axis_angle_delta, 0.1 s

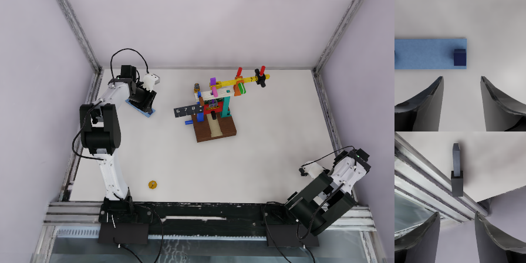R 64 -471 68, -6 -10 -99, 83 -56 1, 42. L 460 276 73, 40 -30 -87, -60 -80 1, 43. Camera -185 27 990, 49 1 -87, 1 -100 -1

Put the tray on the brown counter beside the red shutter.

right position: 0.6 -0.9 -1.4; rotation: -0.79 -0.62 0.00 2.3; gripper: 4.2
left rotation: 0.31 0.72 0.62 0.1; gripper: 4.2
